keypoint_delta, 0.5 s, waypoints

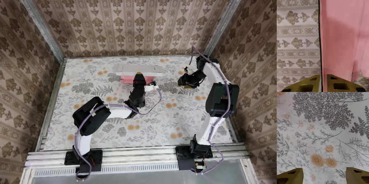R 290 815 540, -42 90 7, 91 42 3, 43. L 12 700 543, -2 -8 100, -4 100 8, 2. Camera 935, 1 86 52, 100 -1 0

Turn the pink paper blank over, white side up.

R499500500497499499505502499 L497527437494523498493532502
